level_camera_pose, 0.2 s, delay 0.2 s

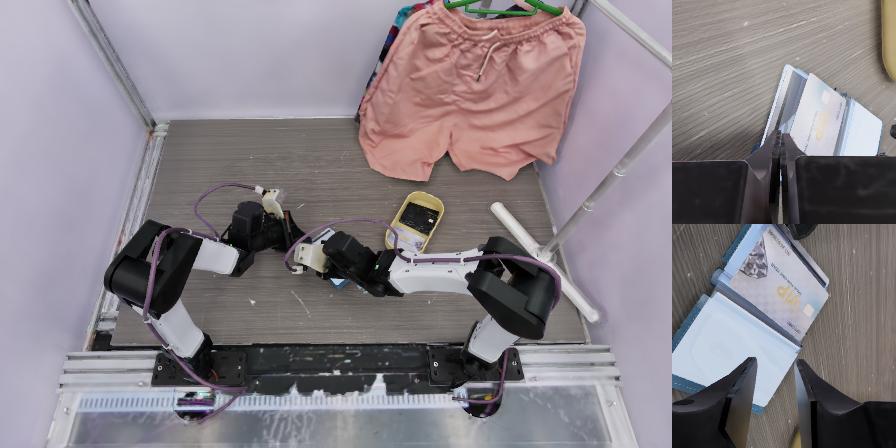R -2 895 425, -44 70 57, 17 -55 82, 30. L -91 917 487, 68 48 56, 72 -58 -38, 0. Camera 949, -1 87 50, 100 2 0
R500724356456570557517445582030 L477729372568548556572442462000

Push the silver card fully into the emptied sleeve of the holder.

R498720359450559563489423563029 L478728374568544559571441462000
